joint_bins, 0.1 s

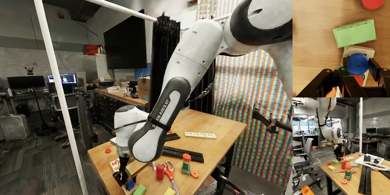R joints 17 24 12 -128 -13 152 37, 475 271 32, 1 0 -100, -3 100 0, 36. Camera 114 478 511, 73 -64 -24, -66 -75 -3

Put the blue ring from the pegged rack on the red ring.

127 125 129 128 129 126 127 0
